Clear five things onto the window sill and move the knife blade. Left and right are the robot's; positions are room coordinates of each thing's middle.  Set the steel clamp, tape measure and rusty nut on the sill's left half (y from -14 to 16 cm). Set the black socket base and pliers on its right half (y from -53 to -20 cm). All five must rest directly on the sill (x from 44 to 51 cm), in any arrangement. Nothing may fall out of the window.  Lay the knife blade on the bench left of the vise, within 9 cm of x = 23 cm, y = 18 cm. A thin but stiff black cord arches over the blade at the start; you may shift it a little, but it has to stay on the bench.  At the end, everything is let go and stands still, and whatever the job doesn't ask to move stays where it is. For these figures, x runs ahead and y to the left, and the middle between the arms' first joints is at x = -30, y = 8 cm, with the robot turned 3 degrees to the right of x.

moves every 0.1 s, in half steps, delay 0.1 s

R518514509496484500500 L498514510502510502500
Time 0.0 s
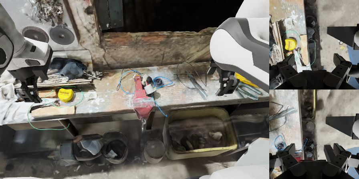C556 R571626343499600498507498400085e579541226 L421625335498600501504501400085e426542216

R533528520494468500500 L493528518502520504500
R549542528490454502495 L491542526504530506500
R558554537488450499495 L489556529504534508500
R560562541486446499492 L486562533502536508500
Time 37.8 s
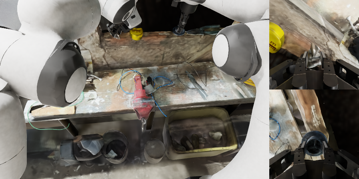C556 R560646447491599506526496596035e571565325 L477644434475593529425500434028e451561307

R508516552496498508490 L506534536498510500490
R498524532496498504490 L506530534498508500490
R495522518 L507520530498506500490
R492516508 L507514528
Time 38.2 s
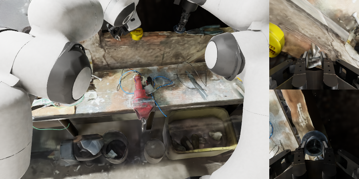C556 R563652456488599505526499596035e574578333 L478651439475592529423500436028e452565311

R494510504 L507510524
R496504502 L505508522
R498502500 L505508520
R498502502 L505508520
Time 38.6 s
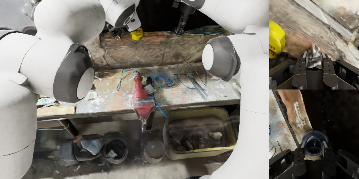C556 R562656456488599503526500596035e573581334 L478653441475592530423500436028e453568313

R498500502 L505506516498506498490
R498500500 L504508510498506498490
R498500496 L504510502498506498490
R498498496 L504506502498506498490
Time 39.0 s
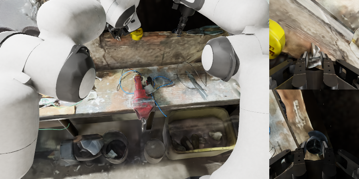C556 R562657456488599503526500596035e573582335 L477654443475592530423500436028e453569314

R498498496 L504504500
R498496494
R498496494
R498496494
R498496494
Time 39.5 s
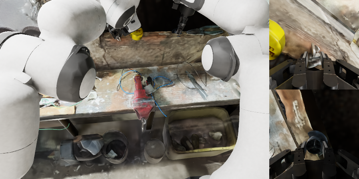C556 R562657456488599503526500596035e573582335 L478655443475592530422500437028e453570315

R498498494
R498498492
R498498492
R498498492
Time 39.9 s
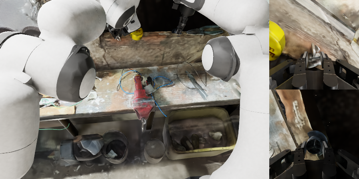C556 R562657456487599504526499597035e574581335 L478655443476592530421499439028e453570315

R498498492
R498498492
R498498492
R500498494 L502502496
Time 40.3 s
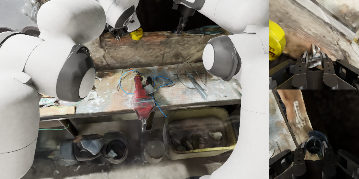C556 R562657456487599504525499597035e574580334 L478655443477592530421500439028e452570315

R502498496 L502502496
L502502496
L502502496
hold
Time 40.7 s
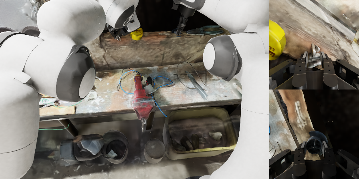C556 R562657455487599503525500597035e574580334 L478655443477593530421500438028e452570315

hold
hold
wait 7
R500498504
R500498504500500500518 L500502498498498500518
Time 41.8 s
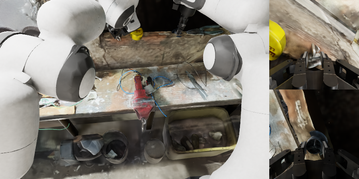C556 R562657455487599503525500597035e574580334 L478655443477593530421500438028e452570315

R500498504500500500518 L500502498498498500518
R500498504500500500518 L500502498498498500518
R500498504502500500513 L500500500500500502512
R500498506 L496492508
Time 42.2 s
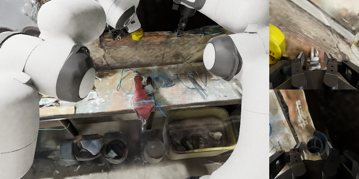C556 R562657455487599503525501597053e574580334 L479656441478593528421500438046e453570315

R500498506 L491488512
R500498504 L491488512
R500500504 L491488512
L493490512
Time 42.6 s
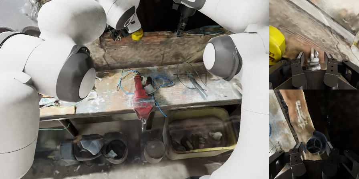C556 R562657455487599503525500597053e574580334 L479656441477593528421500438046e453570315

L496492508
L498496506
R502484500 L502486494
R504468494 L505474486
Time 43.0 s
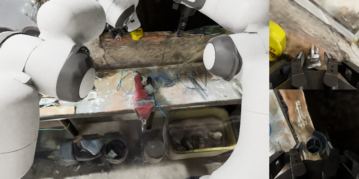C556 R562656455487599503525500597053e574579334 L478654443477593529422500438046e453569314

R511444484 L509448474
R515426475498502500500 L510426464
R525446445496510500500 L493432442498492500500
R530476417494518498500 L474450423496484498500
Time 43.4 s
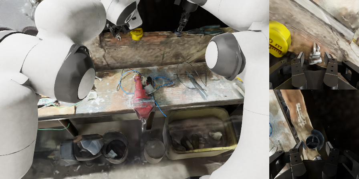C556 R564648455487599506526498596053e574575331 L481647441477593530421501438046e452566312

R533506395492524498500 L452482408496478496500
R534524383492528498500 L439508397496474496500
R532530375492528498500 L435522395496472494500
R530530373494528496500 L437524395498472494500
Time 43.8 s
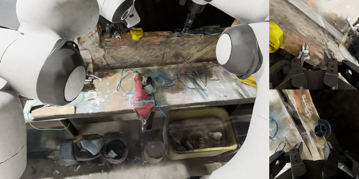C556 R569648446489599505536499593053e575565325 L475645433476594526427500431046e450559307

R528526375494528496500 L439524395498472492500
R528524375496528496500 L443520397500472492500
R528522377496528496500 L443518397500472492500
R528522379496528496500 L445518397500474492500
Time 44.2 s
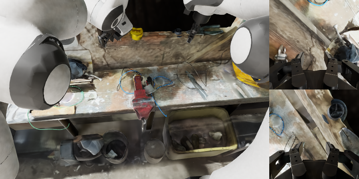C556 R575653430490599504550501587053e576554314 L465650420476595520438501421046e445552300

R528522381496528494500 L445518397500474492500
R528522383496528494500 L445518397502474492500
R527526385496528494500 L445518399502472492500
R527528387498526492500 L445518401502472490500
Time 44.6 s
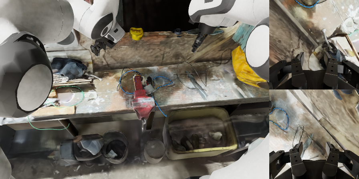C556 R579656418491600503561503579053e577548307 L457653409476596516448501415046e442547294

R527532389498526492500 L442520405500472490500
R525536391498526492500 L440522407500472490500
R523540393496526492500 L440524411500472490500
R523544397496526492500 L440528413502472490500
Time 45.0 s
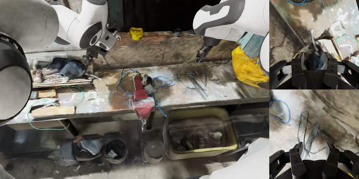C556 R585662403493600502573503569053e578543299 L447657397477597511461501408046e437542288

R523548403498526492500 L438530417502472490500
R522552407498526492500 L438530419502472490500
R520556411498524492506 L436532423502472490500
R520558413498524492506 L437532427503470488500
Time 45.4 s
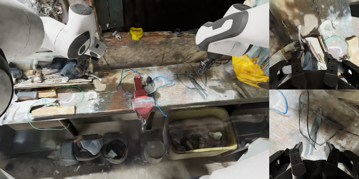C556 R589671391496600501582503558053e579541295 L437662387478597507473501404046e433540284

R518560417498524492508 L437534431503470488495
R518560419498524492500 L437536433501470488495
R518564425498524492500 L439536435501470488495
R515570431496522494500 L441538437501470486500
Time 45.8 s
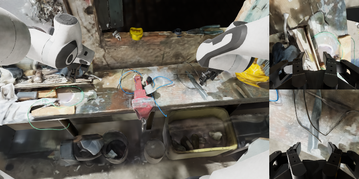C556 R593681381498600501589502546061e579541295 L425669380480598503485500401041e430539282

R510580454498514494500 L443538437503470486500
R505592478498508496500 L443538439503470486500
R502576494 L464526452503476488500
R500568500 L470522457502478490500
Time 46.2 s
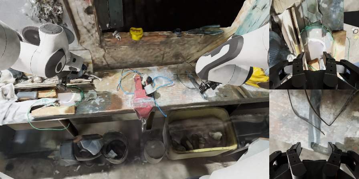C556 R595689375500600500591500541061e579542298 L416674373483598501496500400040e428539282

R496554504 L474520461502480490500
R494544508 L474520463502480490500
R494532510 L481516469502482492500
R496522510 L483516473502484492495
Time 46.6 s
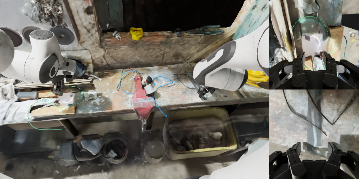C556 R595695374501600500592500540061e579545303 L410678369485599499504499400040e426539282

R496516508 L489514477504486492495
R496514508 L489516477504486492500
R494514506 L489516479502488492500
R494514506 L491514480502490494500
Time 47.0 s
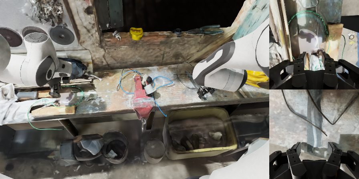C556 R595696374501600500592500540061e579546304 L407679366487599498510499400035e425539282

R494514506 L491514482502490494500
R494514504 L491516484502492494500
R494514504 L491516484502492494500
R496514504 L495514486502492494500
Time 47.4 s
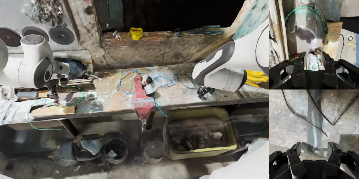C556 R594696374500600500592500540061e579546304 L405680365487599498512499401035e425539282

R498510502 L498512490502494496500
R500506504 L500510492502496496500
R502502504 L502510494
L502510494
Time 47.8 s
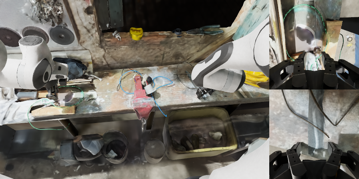C556 R594698374500600500592500540061e579547305 L404681364488599497514499401035e425539282

L502510494
L502510494
L502508496
L502504498
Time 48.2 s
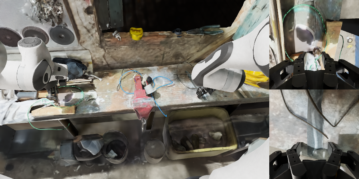C556 R594698375500600500592500540061e579547305 L404682363489599498515500401035e424539282

hold
hold
hold
hold
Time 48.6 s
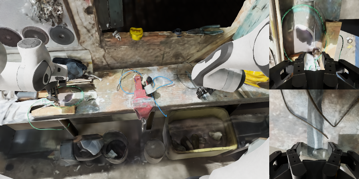C556 R594698375500600500592500540061e579547305 L405682363489599498515500401035e424539282

hold
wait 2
R498500498 L511514515
L523530527
R498500498500500500492 L531544531
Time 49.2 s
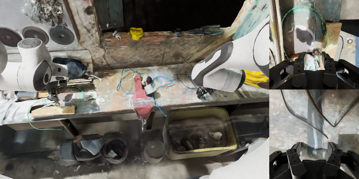C556 R594698375500600500592500540061e579547305 L406683364490600499515500401035e425540284

R498500498500500500492 L531556529
R498500498500500500489 L519560523
L507560516
R498500498500500500493 L499550512
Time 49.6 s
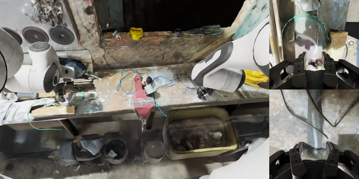C556 R594698375500600500592500540050e579547305 L410691366490599498515500401035e428543291

R500502498 L495540512
R500502498500500500492 L496522508
R502502498500500498495 L498512504
R502502498500500498460 L498510498
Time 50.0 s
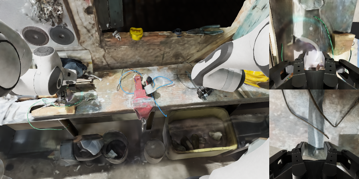C556 R594698375500600500591500540044e579547305 L410694367490599499515500401036e429545295

R500500500500500500460 L500500500
R500500500500500500460
R500500498500500500466
R500502498500500500465 L500496502
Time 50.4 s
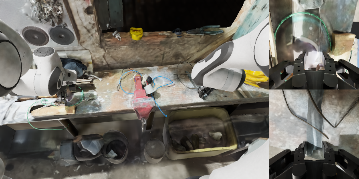C556 R594697375500600500591500540035e579546305 L410695367490599498515500401035e429545295

R500502498500500500465 L500496502
L500496502
L500496502
R500496494496500498490 L500496498
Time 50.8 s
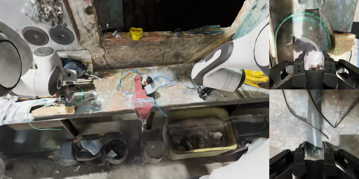C556 R594697375500600500591500540035e579546305 L410695367490599499515500401035e429545295

R500490492494500498490 L498498494
R500484490492500496490 L497498488
R502478490490500496490 L495500484
R509474478490500496490 L493500480
R513472469494500496490 L491500478
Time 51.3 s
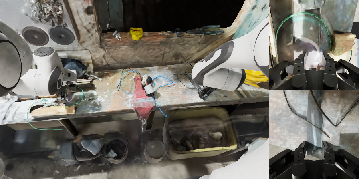C556 R594697374500600497591502541035e579546304 L410695367490599498515500401035e429545295

R520472461 L491498480
R520474451 L493498484
R521476447502500496490 L495496486
R518478449 L495496488
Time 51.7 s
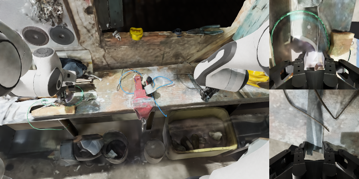C556 R596697370500600495592502540035e580545303 L409695365490599498516499401035e429545295

R518478457506498498490 L495496488
R513480469506498498490 L495496488
R513480475506498498490 L496494490
R509480478506498498490 L498494492
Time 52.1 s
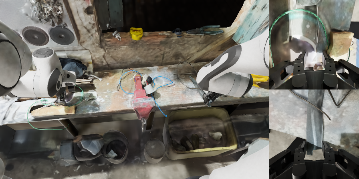C556 R598697365500600496592502539035e580544300 L409696365490599498516499401035e429545295

R509482478506498500490 L500492496
R509482476508498500490 L502492496
R509482476508498500490 L502492498
R503480482508498500490 L502494498
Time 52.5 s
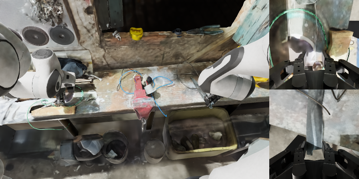C556 R600697362500600497592501540035e581543299 L409695364489599498515500401035e428545294

R499480488
R496480494
R496480496
R496480496
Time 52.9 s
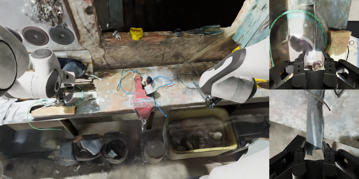C556 R600697361500600498591501541035e582543298 L409694364490599499515500401035e428544294

R496480496
R496482496
R498486496
R500492496
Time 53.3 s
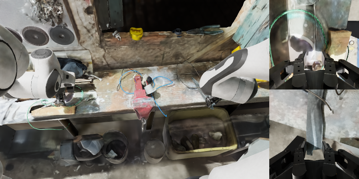C556 R600695360500600500591500541035e582542296 L409694364490599499515500401035e428544294

hold
hold
R500504502
R500506504
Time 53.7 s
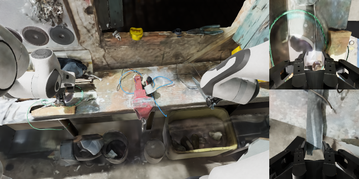C556 R600694360500600500591500541035e582541294 L409694364489599498515500401035e428544294

R500504504
R502504504
R502504502
R502504502
R502504502
R502504502
R511502480496500500490 L498506498
R518500461 L498508492
R527498439494500498490 L498508492
R532492425494500498490 L498508492
R532486421 L498508496
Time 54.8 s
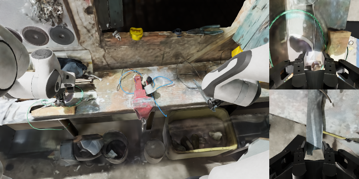C556 R603696354500600497592501540035e583540293 L409695363489599498515500401035e428544294

R530480421 L498506496
R526476421500498498490 L490506498
R522472419 L482506497
R501450430504498500490 L476506497
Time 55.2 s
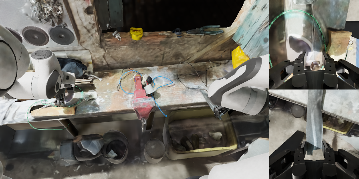C556 R608695344501600496592501540035e584538288 L409695363489599498515499401035e428544294

R479430443508498502490 L470506497
R458412464510504502490 L466504496
R445402477508510502490 L464504498
R443404485506514502490 L464504498
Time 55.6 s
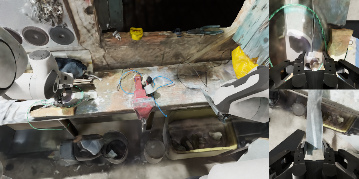C556 R606689339501600498592500540035e584535277 L406695362489599497517499401035e428544293

R446414491502514500490 L466504500502506498500
R456430490502514500490 L472504501502506498500
R471452489500510498490 L480504503502506498500
R477464487498508498490 L488504503
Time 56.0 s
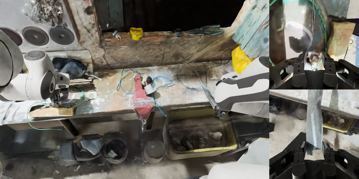C556 R598677340499600501594501534035e581533260 L402695361489599497517499401035e426544294

R481470485498508498490 L492504504
R481472487498508498490 L494504504
R482472489498508498490 L494504504
R482470489498506498490 L494504504
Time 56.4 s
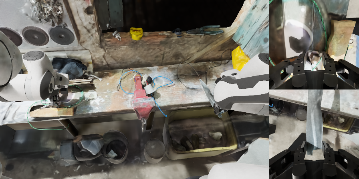C556 R596674340499600501595501531035e580533256 L401695361489599498515500401035e426544294

R482470489498506498490 L498504504
R482470491498506498490 L500504502
R482472491498506498490 L502504502
R484476491 L502504502
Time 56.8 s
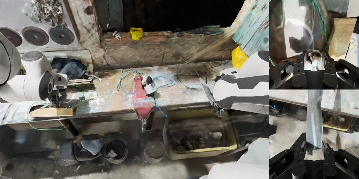C556 R595672340500600500596500529035e580534253 L401695362490599499514500401035e425544294

R488482491
R490484492
R492488492
R492488492
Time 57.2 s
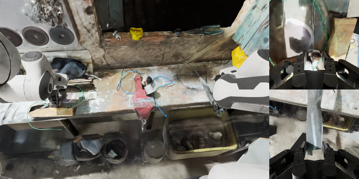C556 R594671340500600500596500529035e579534251 L401695362490599499514500401035e425544294

R492488492
R492488494
R494490496
R498494498
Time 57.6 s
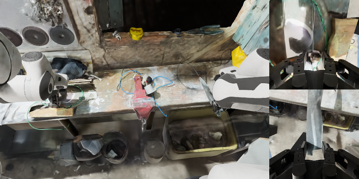C556 R593670340500600499596500527035e579534250 L401696361490599498515500401035e425545294

L498498502
R502504496 L498496504
R502506496 L498494504
R502504496 L500494504
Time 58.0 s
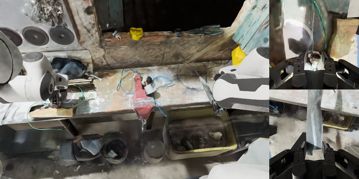C556 R593669339500600500596500528035e579534249 L401696361490599498514500401035e425545295

R500504500 L500494502
L500494500
L500496498
L500496498
